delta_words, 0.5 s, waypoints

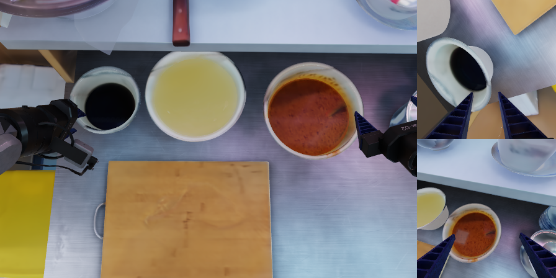R 308 670 238, -22 58 79, 96 0 27, 103. L -288 866 272, 28 90 34, -57 44 -70, 42. Camera 973, 0 97 26, 100 0 0

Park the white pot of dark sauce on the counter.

L right 10 down 34 away 11 tipaway 0 close 42
